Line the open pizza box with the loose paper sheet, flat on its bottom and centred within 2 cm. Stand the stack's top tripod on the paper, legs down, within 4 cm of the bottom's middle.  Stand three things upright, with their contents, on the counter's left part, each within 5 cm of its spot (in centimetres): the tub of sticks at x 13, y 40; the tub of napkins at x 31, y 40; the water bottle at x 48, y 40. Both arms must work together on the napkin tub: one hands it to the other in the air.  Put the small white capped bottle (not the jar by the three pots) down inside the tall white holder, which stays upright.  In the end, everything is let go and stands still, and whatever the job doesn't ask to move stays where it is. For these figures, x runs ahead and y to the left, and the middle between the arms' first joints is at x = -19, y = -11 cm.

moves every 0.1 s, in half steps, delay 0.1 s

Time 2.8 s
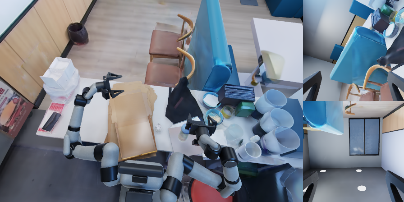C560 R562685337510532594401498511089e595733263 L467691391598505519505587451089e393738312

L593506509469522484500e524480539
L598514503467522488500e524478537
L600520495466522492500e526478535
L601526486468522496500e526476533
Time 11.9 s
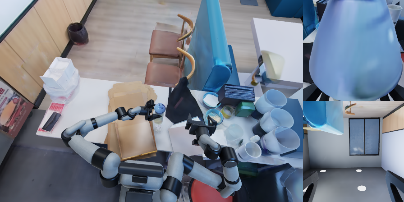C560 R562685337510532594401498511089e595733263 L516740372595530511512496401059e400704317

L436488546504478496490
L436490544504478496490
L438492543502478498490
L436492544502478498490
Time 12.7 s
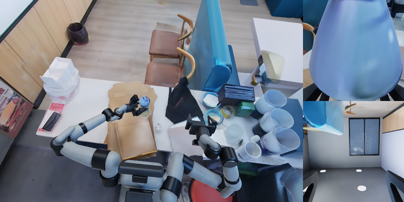C560 R562685337510532594401498511089e595733263 L492742386588529536539496408059e394700306

L431492550504476498490
L431490548504476498490
L431490548504476498490
L431490548504476498490
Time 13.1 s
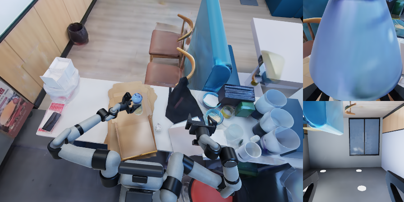C560 R562685337510532594401498511089e595733263 L480743394582530549552496415059e393699303

L431490550506476498490
L431488550506476500490
L431486548506476500490
L429484548506476498490
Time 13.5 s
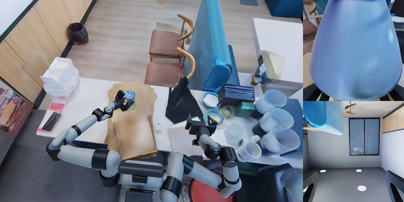C560 R562685337510532594401498511089e595733263 L467746401574531560564496424059e392698301

L429482550506476498490
L429484550506476500490
L431482550506476500490
L429482548506476498490
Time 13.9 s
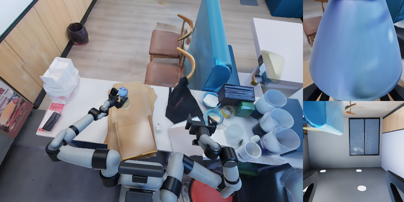C560 R562685337510532594401498511089e595733263 L454747409564531571575497434059e392699301

L429484548506476498490
L429482548508476500490
L431480550508476500490
L433478550508478500490
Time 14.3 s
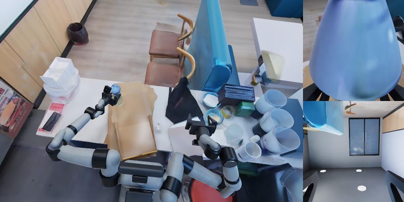C560 R562685337510532594401498511089e595733263 L440749417551532580585497447059e392700302

L436480548508478498490
L434482548506478498490
L433482548506478500490
L433480548506478500490
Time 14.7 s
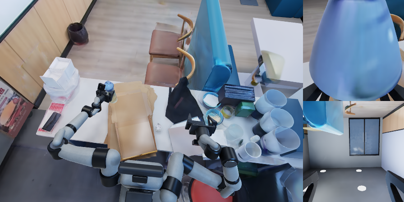C560 R562685337510532594401498511089e595733263 L428750424539531586591498459059e392702304

L434480548506478500490
L432484546506478500490
L432484546506478498490
L432482546506478498490
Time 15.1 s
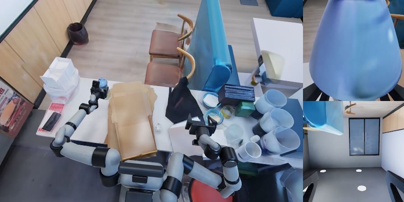C560 R562685337510532594401498511089e595733263 L415751432527531591596498472059e393705308

L434482546506478500490
L434480546506480500490
L434482546506480500490
L432486544506480500490
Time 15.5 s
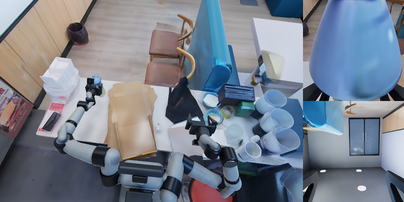C560 R562685337510532594401498511089e595733263 L402752440514531594599498486059e395709313

L436492542506482500490
L442510539504486500490
L448524537504490500490
L458528530504494500490
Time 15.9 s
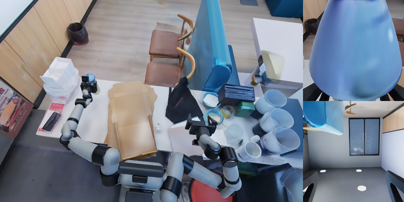C560 R562685337510532594401498511089e595733263 L390756446504531595600499496059e398714318

L477510521
L485502517506498500490
L485494519508500500490
L479496517508498500490
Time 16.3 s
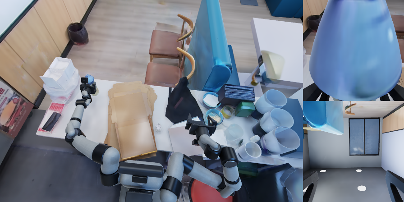C560 R562685337510532594401498511089e595733263 L387763449504531595600499497059e401719322

L481502513506498500490
L485496513506498500490
L489490513508500500490
L491494511506500500490
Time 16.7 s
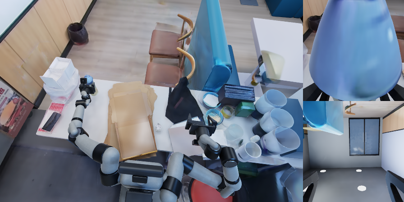C560 R562685337510532594401498511089e595733263 L384766451503530595600499497059e403722325

L488498509
L488504507
L488506505
L490502503
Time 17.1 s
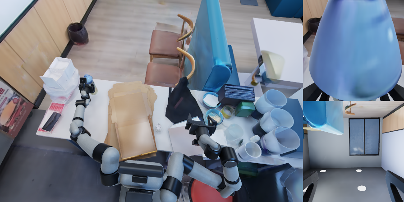C560 R562685337510532594401498511089e595733263 L383766452504529596600499497059e405723326

L492500500
L494500500
L494500500
L494500500
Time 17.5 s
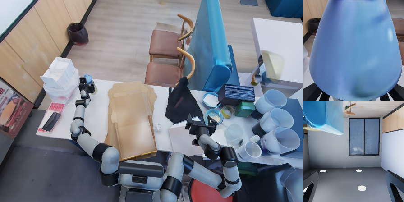C560 R562685337510532594401498511089e595733263 L383766452504528596600499497059e405723327

L494500498
L496500498
L496500498
hold
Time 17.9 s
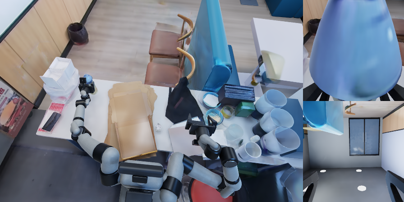C560 R562685337510532594401498511089e595733263 L383766452503528596600499497059e405724327

L498502500500498500532
L500500500500500500532
L498500500500500500528
L498498500500500500509
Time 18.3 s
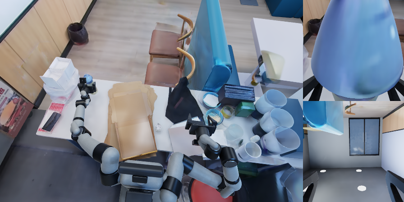C560 R562685337510532594401498511089e595733263 L383766452503528596600499497089e405724327

hold
hold
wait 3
L501494486
L501490474
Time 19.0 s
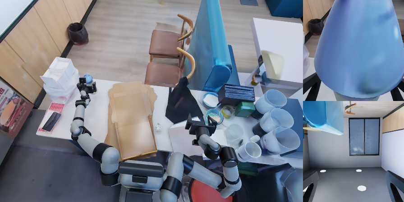C560 R562685337510532594401498511089e595733263 L383765452504528596600498497089e403722325

L493480452
L485476437
L484474429
L482472429
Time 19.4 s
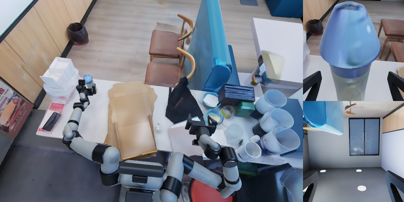C560 R562685337510532594401498511089e595733263 L384761441504528596600498496089e396716316

L492474428500502502500
L498474428498506500500
L504474430498512498500
L510470433500518498500
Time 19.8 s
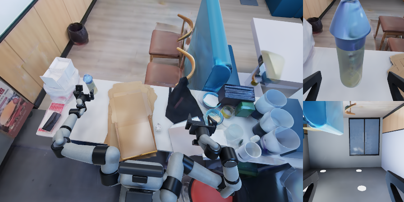C560 R562685337510532594401498511089e595733263 L384758427509530595600498491089e391707304

L516478433498524498500
L520484431496526496500
L520482431496524496500
L520480431498524496500
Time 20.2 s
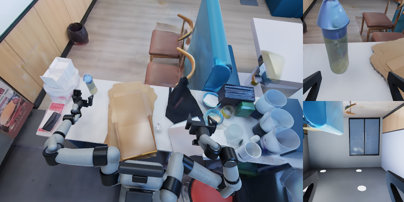C560 R562685337510532594401498511089e595733263 L389756413526532591596495474089e389698294

L522480433498526496500
L522482431496526496500
L524482431496526496500
L524480433496526496500
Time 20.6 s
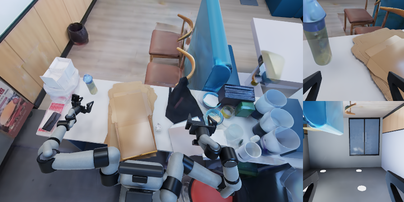C560 R562685337510532594401498511089e595733263 L393753400544533583590491457089e390691285

L522482433496528498500
L524484431498528498500
L524484431498528496500
L526486430496528496500
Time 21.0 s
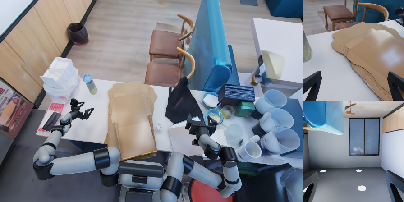C560 R562685337510532594401498511089e595733263 L398750386560534572579487440089e392686279

L524484431496528498500
L526484430496528496500
L524484431496526496500
L526484430498526496500
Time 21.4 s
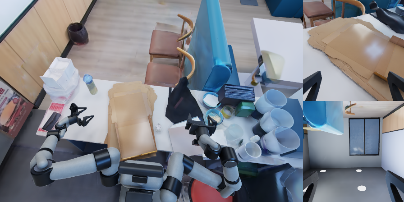C560 R562685337510532594401498511089e595733263 L403748372574535558565483426089e394683273

L526484430498528496500
L526486430496528496500
L526484430496526498500
L526486430496526498500
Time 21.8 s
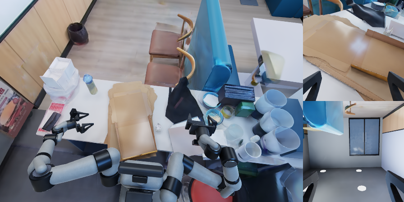C560 R562685337510532594401498511089e595733263 L408745358584535541550479416089e396681268

L516488459500516498500
L514490465500514498500
L518490457498516496500
L518492455498516498500
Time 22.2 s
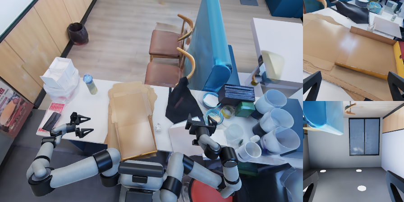C560 R562685337510532594401498511089e595733263 L411743349589534530539477411089e397679265

L511494473500510498500
L511494479500508498500
L511494477500508498500
L511494477500508498500
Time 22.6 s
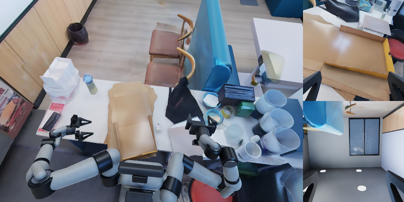C560 R562685337510532594401498511089e595733263 L413743344591534524533476409089e398678263

L509494479500508498500
L509496481500508498500
L509496483500506500500
L509496483500506500500
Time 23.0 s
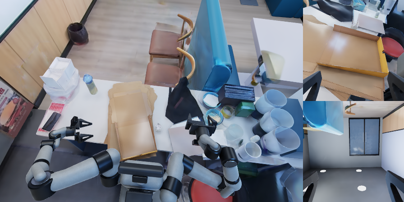C560 R562685337510532594401498511089e595733263 L413742341592533520529475408090e399678262

L509494483498506498500
L507496488
L506498494
L504500496
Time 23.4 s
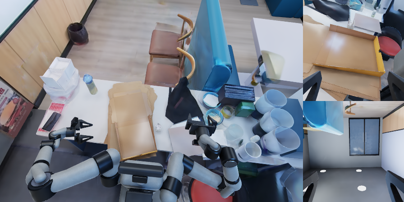C560 R562685337510532594401498511089e595733263 L414741339593533518527475407090e399678261

L504500498
L504500498
L504500498
L504500498
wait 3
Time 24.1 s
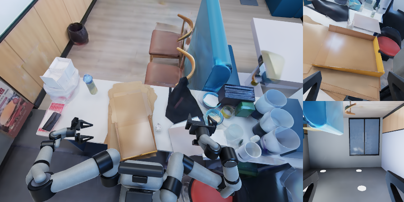C560 R562685337510532594401498511089e596733263 L415741339593533518527475407090e399678261

hold
Re500500500
R500500504e500498502
R502498508498498502500e502496506
R505498516496498504500e505492510
R505496518496496506500e505488512
R505492522496496506500e505486512
R503492526494496506500e505482516
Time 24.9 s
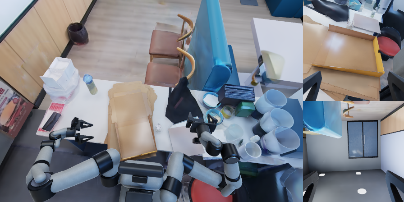C560 R563685341506536593401495508089e596731265 L415741339593533518527475407090e399678261

R504492530492494508500e507480518
R506490532493494510500e507478518
R506492536492496508500e505476520
R504496538490496509500e505474520
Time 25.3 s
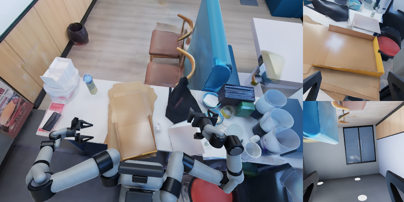C560 R564685348500543590401489505089e597727268 L415741339593533518527475407090e399678261

R504494540491494511500e505472520
R504496542489496511500e505470522
R504500544486496509500e505466522
R504500544486498509500e503464520
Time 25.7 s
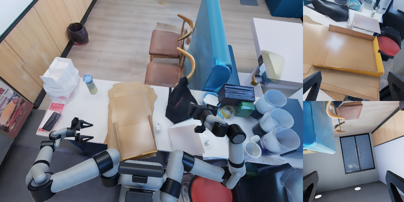C560 R565686356493551585402482503089e598722272 L415741339593533518527475407090e399678261

R504504544487498511500e503464518
R504510544484498509500e501464516
R506514544484500509500e501462516
R508516542482502507500e499460514
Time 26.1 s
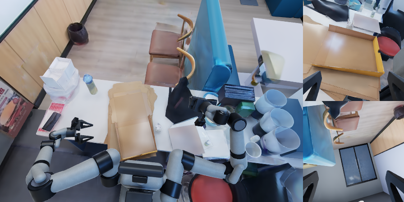C560 R566690366488561578403476504089e599715276 L415741339593533518527475407090e399678261

R508520538482502507500e497458512
R512524535482504507500e496458508
R514526531482506507500e494458506
R518534527480508505500e494460504
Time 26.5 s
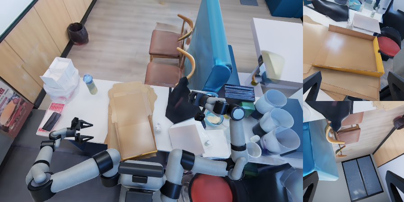C560 R568698373485572568405471510089e598708278 L415741339593533518527475407090e399678261

R519536521480508503500e492460502
R523540515480508503500e492460498
R527542511480510503500e492460494
R530546502480512501500e490462493
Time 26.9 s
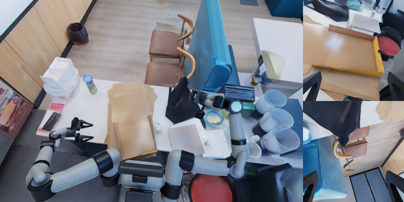C560 R572709377486582556406471520089e597701278 L415741339593533518527475407090e399678261

R532546496482512499500e489464489
R536548490482512499500e489466487
R539552482480514499500e489468485
R541550476482514499500e489470481
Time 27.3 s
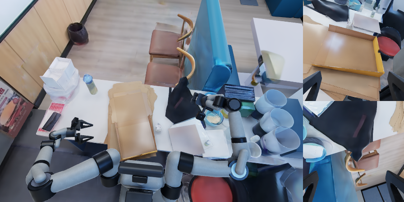C560 R578722374490590542408475531089e595695276 L415741339593533518527475407090e399678261

R542548470484516499500e489472479
R544550464482516499500e489474477
R546554455482516499500e487478477
R544550454484514497500e489480475
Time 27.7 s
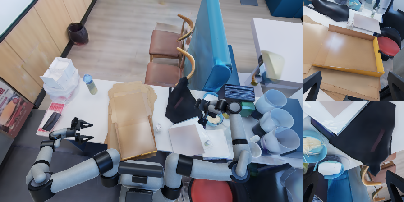C560 R586736367494596529412481544089e593690272 L415741339593533518527475407090e399678261

R541546450486514497500e489482475
R543548446484516497500e489484475
R543546444486516499500e489486475
R539540446488514499500e489488475
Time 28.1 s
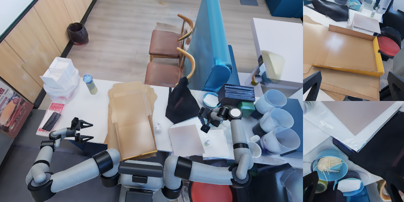C560 R593747355496598517416488553089e591687267 L415741339593533518527475407090e399678261

R537538444488512497500e489488477
R533536446488512497500e489490479
R529532448490512499500e489492479
R528526454492510498500e491494478
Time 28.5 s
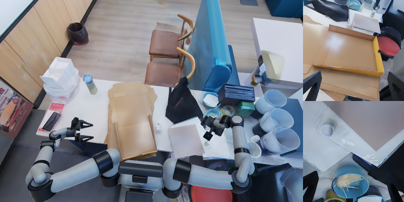C560 R599756343498600507421494561089e589686263 L415741339593533518527475407090e399678261

R524522457494508498500e493494480
R522522459494508498500e493496482
R518520463494508498500e493496484
R515514473496506498500e493498488
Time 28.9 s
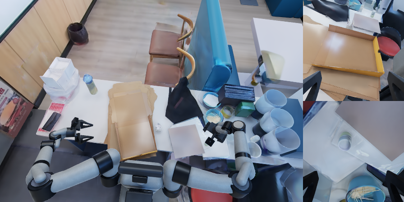C560 R602761335499600501424498564089e588685260 L415741339593533518527475407090e399678261

R513508483e496498492
R510502491500504500500e498498496
R504500498e498500498
hold
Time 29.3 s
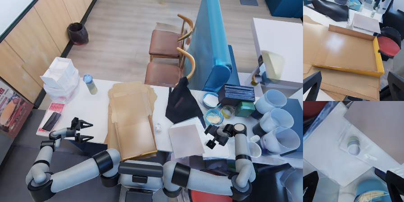C560 R604762332500600501425499566089e587685259 L415741339593533518527475407090e399678261

hold
hold
hold
hold
R498522504500500500461
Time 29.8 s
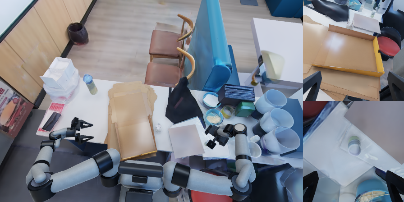C560 R604762332500600501425499566089e587685259 L415741339593533518527475407090e399678261

R498544506500500500461
R498558504500498498475
R496562500498498500495
R496538500
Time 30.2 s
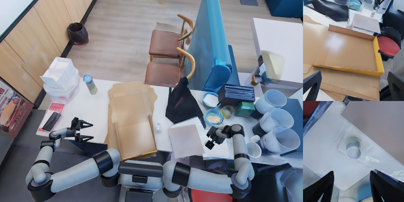C560 R604771333500600501426499567048e588686261 L415741339593533518527475407090e399678261

R496534500
R500536500
R498540498
R496526498
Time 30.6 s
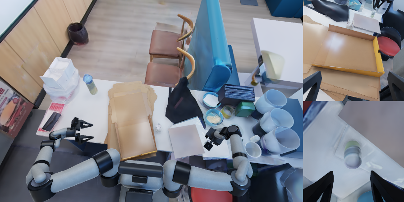C560 R604777334499600501426499567048e589688263 L415741339593533518527475407090e399678261

R498520500
R498520500
R498522498
R498520498
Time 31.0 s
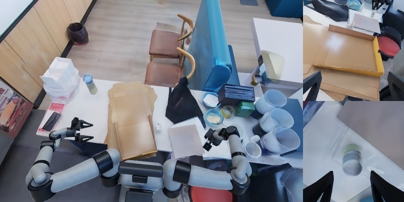C560 R604780334499600501426499567048e589689264 L415741339593533518527475407090e399678261

R498518500
R498518498
R500518498
R500516498
